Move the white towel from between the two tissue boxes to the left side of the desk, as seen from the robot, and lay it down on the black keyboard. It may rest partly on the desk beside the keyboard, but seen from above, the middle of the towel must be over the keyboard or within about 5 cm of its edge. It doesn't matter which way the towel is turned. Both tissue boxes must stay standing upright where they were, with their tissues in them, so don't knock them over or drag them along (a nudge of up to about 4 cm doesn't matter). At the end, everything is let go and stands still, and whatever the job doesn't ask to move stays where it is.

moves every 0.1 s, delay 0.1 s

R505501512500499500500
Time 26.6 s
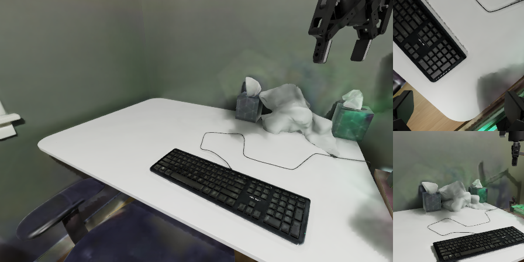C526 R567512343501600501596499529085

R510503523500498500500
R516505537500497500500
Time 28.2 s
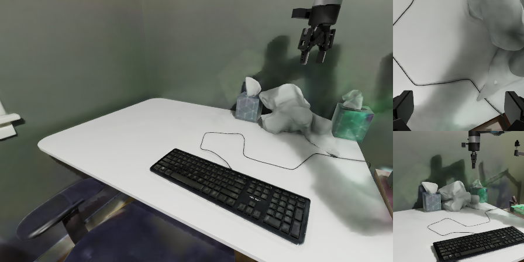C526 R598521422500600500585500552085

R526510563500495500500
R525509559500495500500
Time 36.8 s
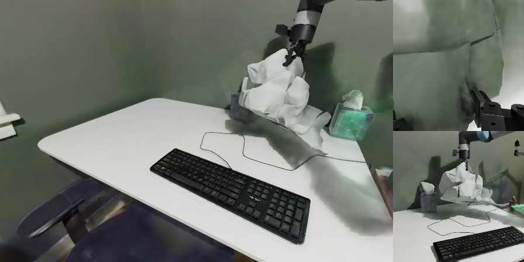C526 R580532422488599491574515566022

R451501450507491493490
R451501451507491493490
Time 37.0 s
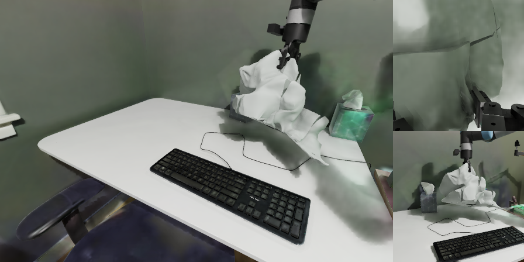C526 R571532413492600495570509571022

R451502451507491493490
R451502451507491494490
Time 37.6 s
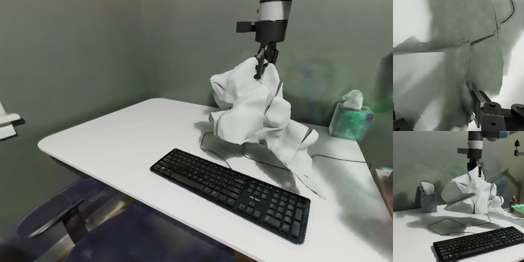C526 R545531386504600509557490582022

R452503452507492494490
R452505453506493494490
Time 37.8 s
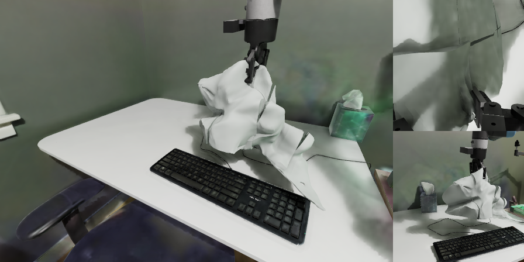C526 R536531377507599514552484584021

R457511459503496497490
R462518463
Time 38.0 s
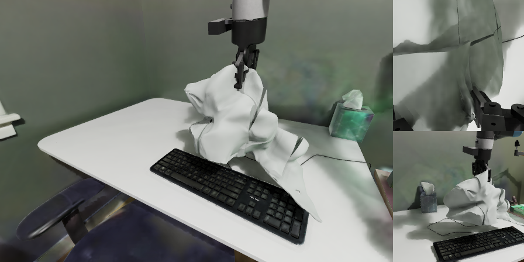C526 R528532369509598517548480585021

R474525475
R481529482
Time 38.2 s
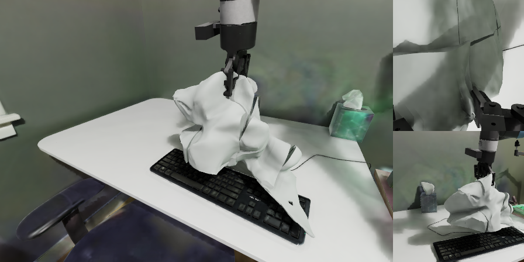C526 R522536363509598517548481585021

R491527492
R495524494
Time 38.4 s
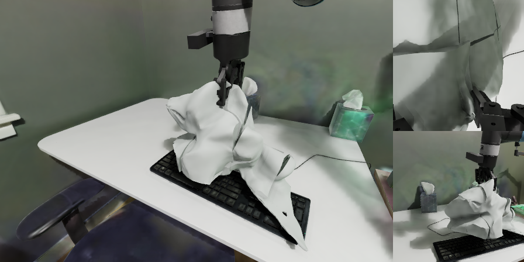C526 R520540362509598517549481585021

R499520498
R500520498
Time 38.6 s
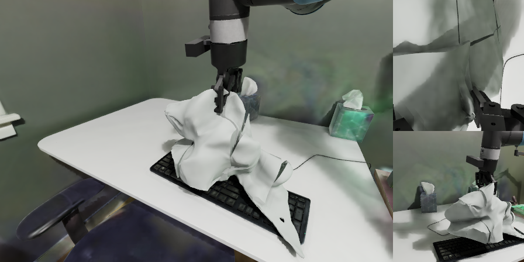C526 R519543361509598517549481585021

R501514499
R501509499
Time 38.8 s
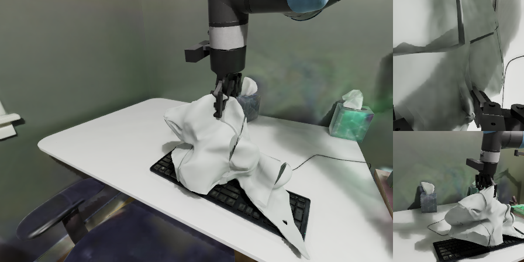C526 R519546361509598517549481585021

R501505499
R501505499
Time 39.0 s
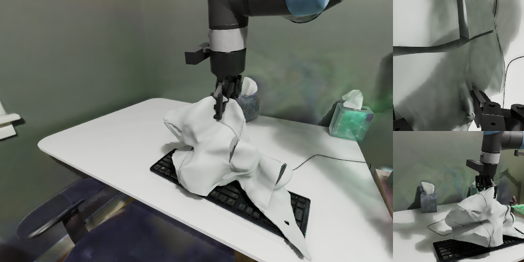C526 R519546361509598517549481585021

R501504499
R501504499
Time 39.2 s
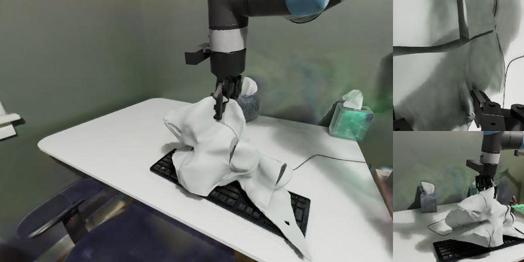C526 R519546361509598517548481585021

R500503499
R500502500
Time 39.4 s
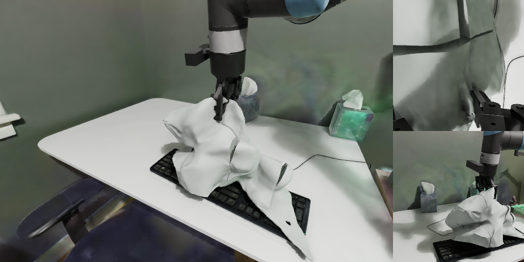C526 R520547361509598517548481585021

hold
hold
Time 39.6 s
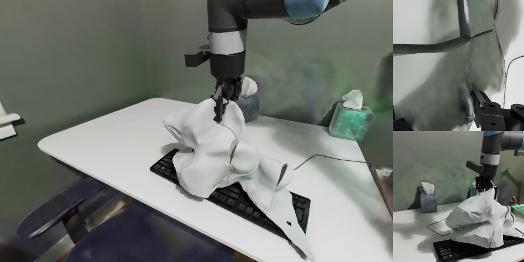C526 R520547361510598517548481585021

hold
R500503500501500499490
R500506500502500498490
R500508500503500498490
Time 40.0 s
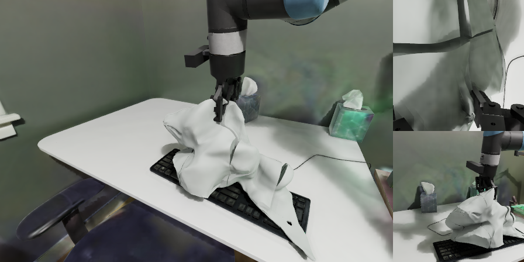C526 R520548361511598518548479585021

R501509500503500498490
R501506500502500499540
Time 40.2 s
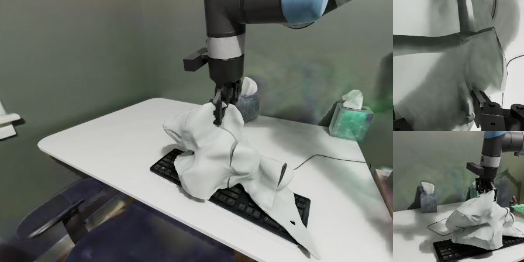C526 R520549361512597520548477585021

R500503500501500499540
R500500500500500500540
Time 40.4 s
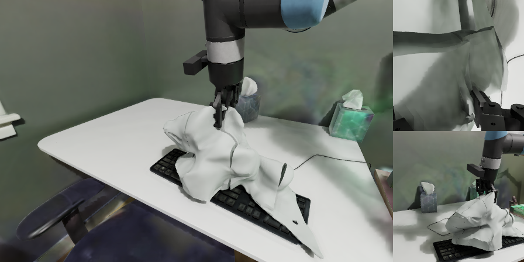C526 R520550361512597521548476584031

R500500499500500500540
R500500500500500500540
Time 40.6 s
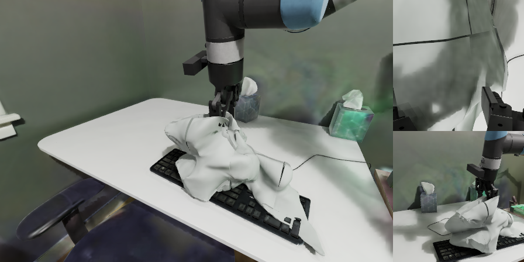C526 R520550361512597521548476584056

R500499500500500500529
R500499500500500500517
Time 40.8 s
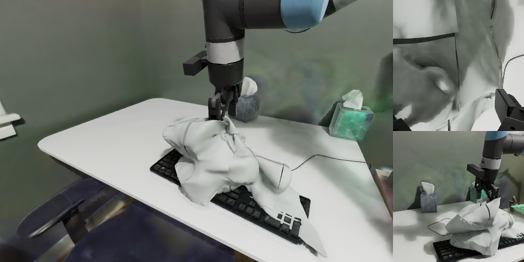C526 R520550361512597521548476584080

R500499500500500500505
hold
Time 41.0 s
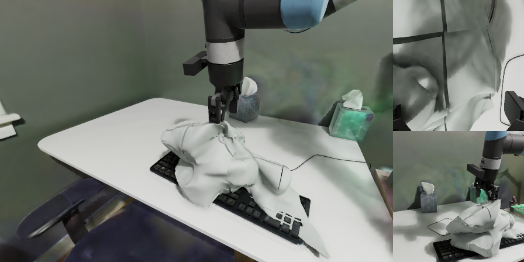C526 R520550361512597521548476584085

hold
hold
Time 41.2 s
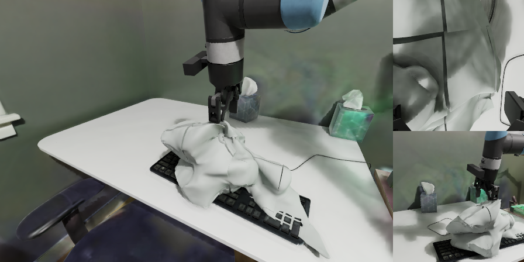C526 R520550361512597521548476584085

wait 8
R499490499
R499481498
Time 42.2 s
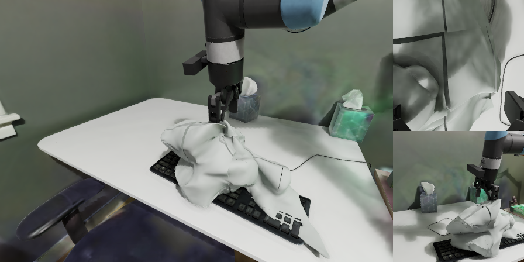C526 R520549361512597521548476584085

R498467497
R497461496
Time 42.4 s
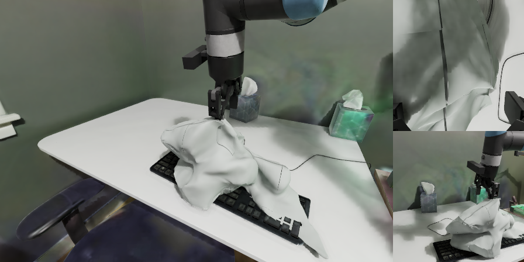C526 R520544361513597521548476584085

R496454496
R497452495
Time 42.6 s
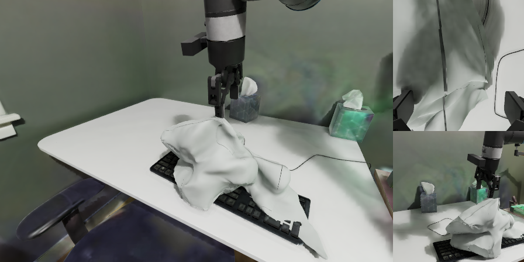C526 R519536360513597521548476584085

R497457496
R497464496
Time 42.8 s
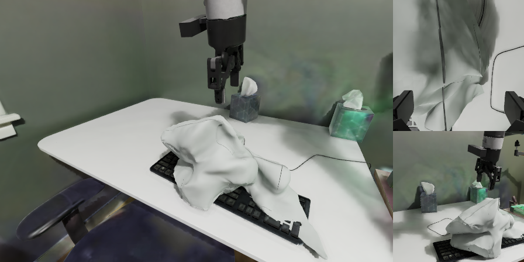C526 R519527359512597521548476584085

R498480498
R499491498
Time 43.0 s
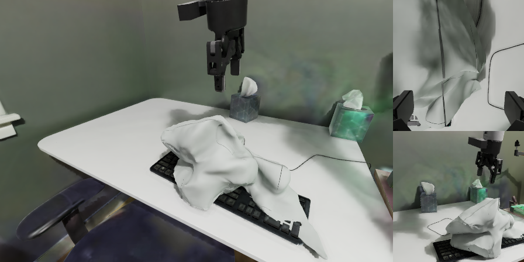C526 R518522359512597521548476584085

hold
hold
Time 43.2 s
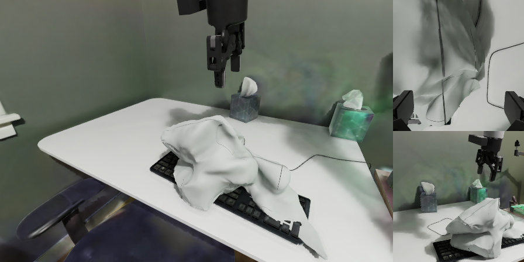C526 R518522359512597521548476584085

hold
hold
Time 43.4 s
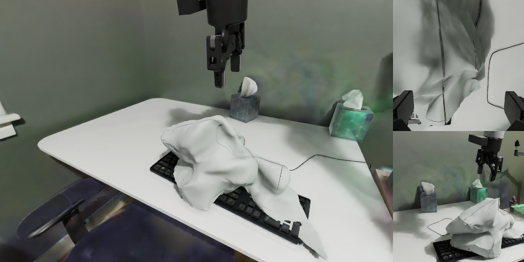C526 R518522359512597521548476584085

hold
hold
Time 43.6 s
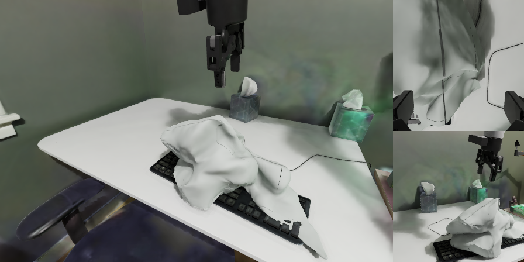C526 R518522359512597521548476584085

hold
hold
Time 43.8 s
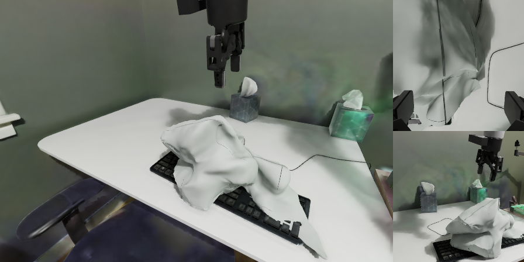C526 R518522359512597521548476584085

hold
hold
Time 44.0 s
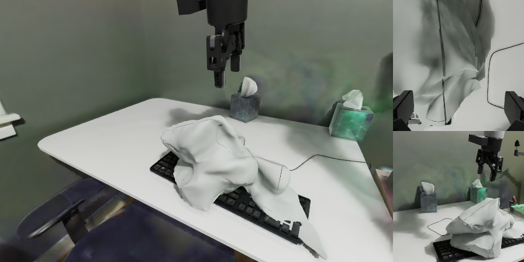C526 R518522359512597521548476584085

hold
hold
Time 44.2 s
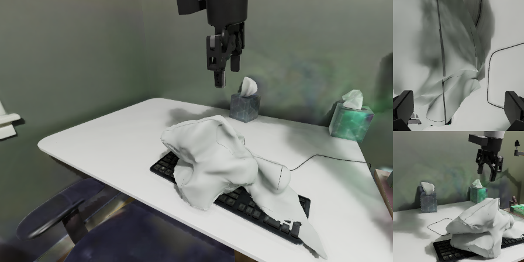C526 R518522359512597521548476584085

done
